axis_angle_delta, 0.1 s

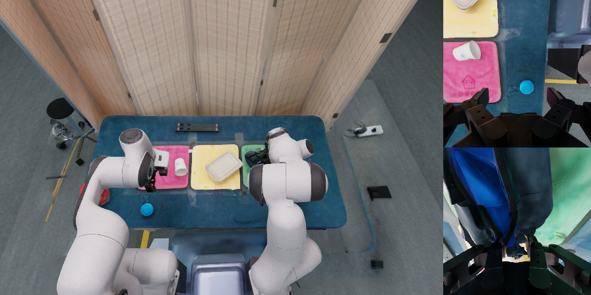R 514 -250 75, 15 53 -84, -96 -14 -26, 27. L 332 244 309, 0 0 -100, -100 0 0, 85. Camera -93 -24 1251, 53 -1 -85, -1 -100 1

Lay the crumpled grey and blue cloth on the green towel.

right position: 0.2 0.0 -0.9; rotation: 0.73 -0.67 -0.10 0.1; gripper: 0.0
